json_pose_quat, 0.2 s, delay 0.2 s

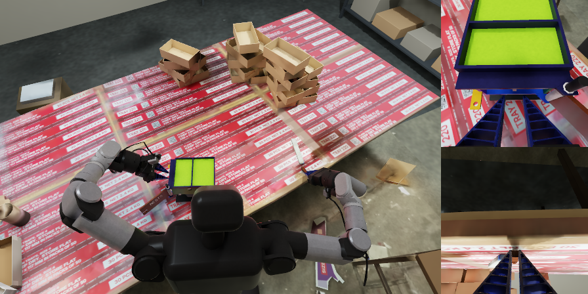R 396 -497 14, 56 27 -79, -43 90 0, 12. L 364 204 162, -3 -75 -66, -100 4 0, 28. Camera -200 -37 1220, 55 -1 -83, -6 -100 -3
{"right": {"position": [0.396, -0.497, 0.014], "rotation": [0.319, -0.209, 0.922, 0.073], "gripper": 0.012}, "left": {"position": [0.364, 0.204, 0.162], "rotation": [0.297, 0.632, -0.657, 0.284], "gripper": 0.028}}

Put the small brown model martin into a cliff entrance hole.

{"right": {"position": [0.392, -0.481, 0.057], "rotation": [0.323, -0.228, 0.915, 0.075], "gripper": 0.000}}
